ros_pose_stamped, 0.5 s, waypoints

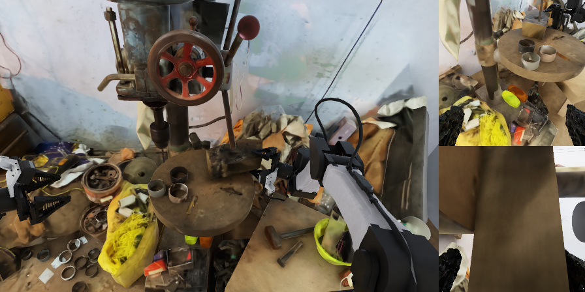R 550 -233 24, 55 83 -7, 9 2 100, 91. L 361 335 132, 55 -78 -31, -82 -58 1, 94. Camera -80 -4 623, 77 -12 -63, -11 -99 6
right_pose: {position: {x: 0.5497, y: -0.2326, z: 0.0242}, orientation: {x: 0.232, y: 0.694, z: 0.660, w: 0.174}}
right_gripper: {position: 0.0908}
left_pose: {position: {x: 0.3614, y: 0.3352, z: 0.1315}, orientation: {x: 0.721, y: -0.368, z: 0.519, w: 0.275}}
left_gripper: {position: 0.0940}

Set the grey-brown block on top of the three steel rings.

right_pose: {position: {x: 0.5564, y: -0.2315, z: 0.0335}, orientation: {x: 0.218, y: 0.694, z: 0.658, w: 0.196}}
right_gripper: {position: 0.0920}
left_pose: {position: {x: 0.3614, y: 0.3352, z: 0.1315}, orientation: {x: 0.719, y: -0.369, z: 0.521, w: 0.276}}
